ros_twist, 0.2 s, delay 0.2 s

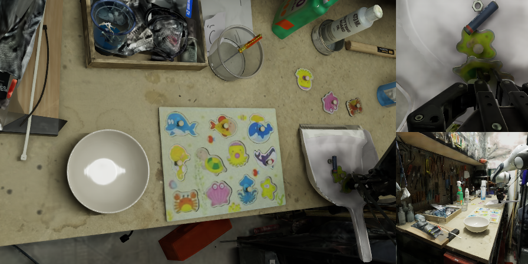R 420 -621 23, 0 4 -100, 58 -81 -3, 13. Camera 444 203 715, 13 -48 -87, -6 -88 48

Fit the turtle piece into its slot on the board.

twist: {linear: {x: 0.001, y: 0.005, z: 0.042}, angular: {x: -0.01, y: 0.04, z: 0.00}}
gripper: {position: 0.000}
